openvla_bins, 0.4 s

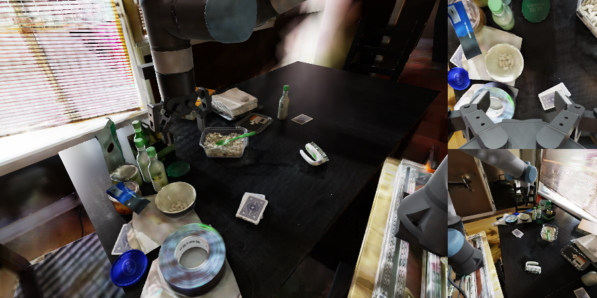R -91 -34 524, 4 81 59, 77 -40 50, 85. Camera 542, -4 -80 -60

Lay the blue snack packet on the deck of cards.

58 163 142 128 104 111 255
